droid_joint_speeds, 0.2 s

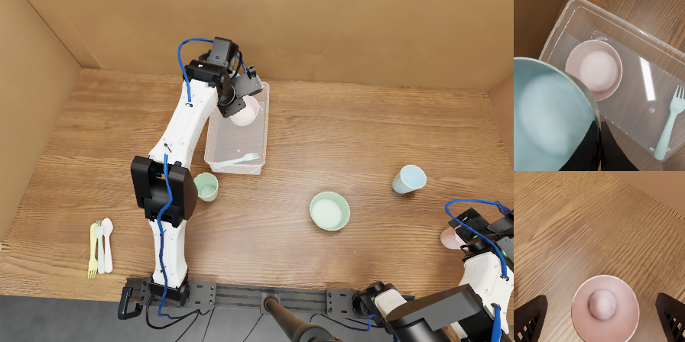R joints -58 73 39 -14 -6 -6, 201 -536 132, 46 -52 -72, -75 -66 0, 93. L joints -12 125 123 -62 3 47, 515 138 189, 41 -14 -90, -80 -52 -29, 3. Camera 29 50 862, 38 1 -92, 6 -100 1

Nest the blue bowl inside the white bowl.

[0.00, 0.00, 0.00, 0.00, 0.00, 0.00, 0.00, -0.06, 0.24, -0.09, 0.26, 0.10, 0.17, 1.00]
